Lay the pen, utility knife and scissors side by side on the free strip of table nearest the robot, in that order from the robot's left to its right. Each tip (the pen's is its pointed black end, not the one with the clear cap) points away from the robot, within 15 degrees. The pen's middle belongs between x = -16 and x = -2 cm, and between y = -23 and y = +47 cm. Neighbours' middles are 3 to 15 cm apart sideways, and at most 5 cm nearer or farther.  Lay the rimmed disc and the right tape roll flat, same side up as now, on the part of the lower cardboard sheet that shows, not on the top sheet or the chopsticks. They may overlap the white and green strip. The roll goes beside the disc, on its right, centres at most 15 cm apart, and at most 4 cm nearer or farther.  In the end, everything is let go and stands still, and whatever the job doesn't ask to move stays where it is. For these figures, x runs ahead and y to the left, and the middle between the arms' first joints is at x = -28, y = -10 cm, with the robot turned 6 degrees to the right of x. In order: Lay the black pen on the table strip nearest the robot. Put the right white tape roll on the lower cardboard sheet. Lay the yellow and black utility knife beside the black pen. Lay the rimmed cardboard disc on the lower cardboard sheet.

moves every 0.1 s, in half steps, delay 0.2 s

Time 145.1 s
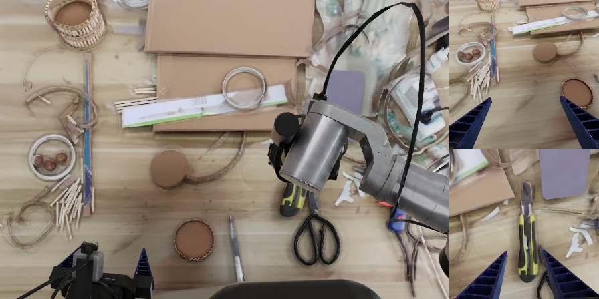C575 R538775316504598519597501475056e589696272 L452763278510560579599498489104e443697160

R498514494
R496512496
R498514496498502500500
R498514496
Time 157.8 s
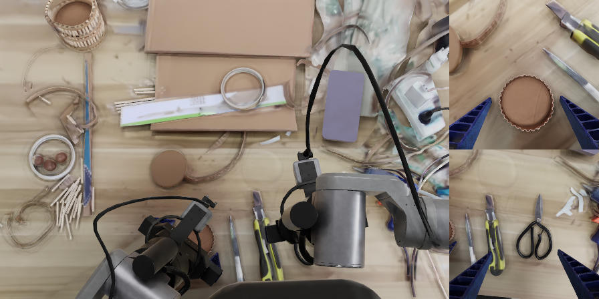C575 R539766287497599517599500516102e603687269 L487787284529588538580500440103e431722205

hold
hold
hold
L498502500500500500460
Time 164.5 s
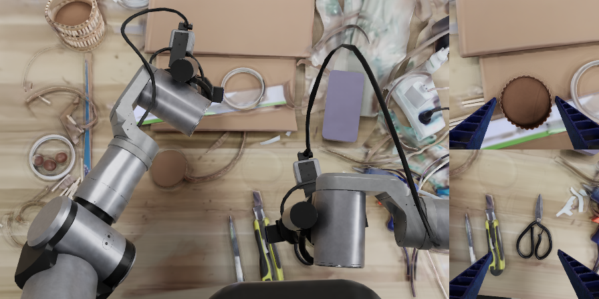C575 R539766287497599517599500516102e603687269 L482781360506589546599500487089e454699272

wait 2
L500480498
L498462498
L491440489
L485430475
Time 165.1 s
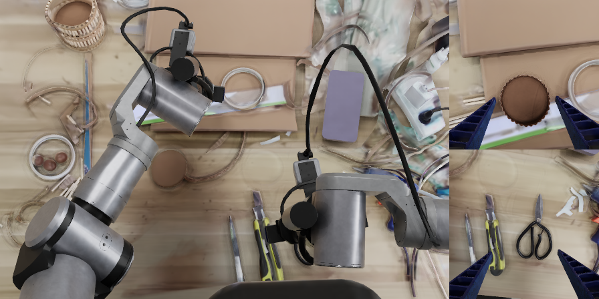C575 R539766287497599517599500516102e603687269 L482779359506589546599500487091e453699271

L478430463
L474438453
L476450457502500500512
L482458465502500500512
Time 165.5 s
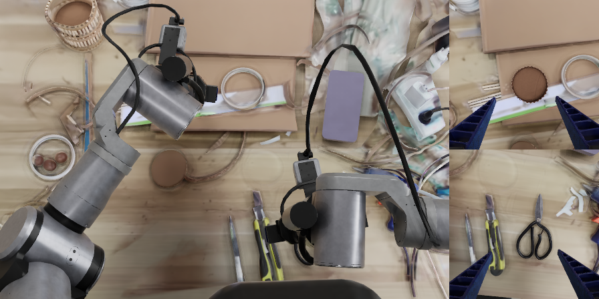C575 R539766287497599517599500516102e603687269 L478765353506589546599500488091e442701268

L489478481500500500507
L494494496
hold
hold
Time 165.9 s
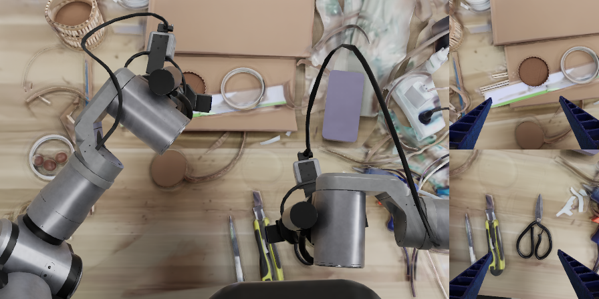C575 R539766287497599517599500516102e603687269 L475758347506588546599500487102e435703265

hold
hold
hold
hold
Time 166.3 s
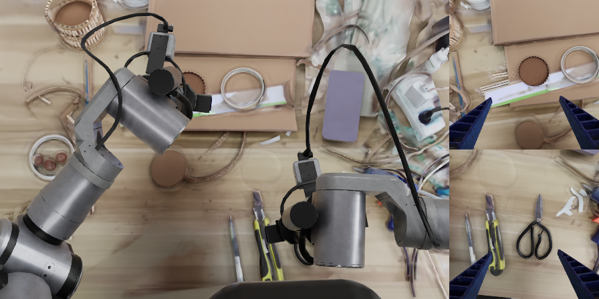C575 R539766287497599517599500516102e603687269 L475758347506589546599500487102e435703265

hold
hold
hold
hold
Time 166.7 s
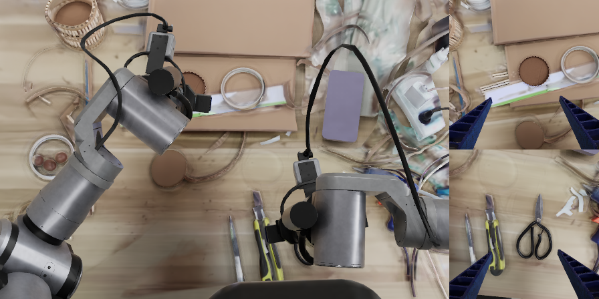C575 R539766287497599517599500516102e603687269 L475758347506589546599500488102e435703265

hold
hold
hold
hold
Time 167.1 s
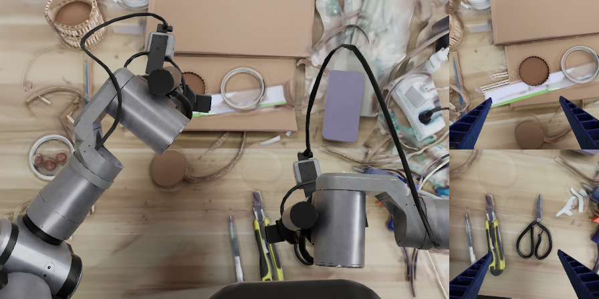C575 R539766287497599517599500516102e603687269 L475758347506589546599500488102e435703265

done
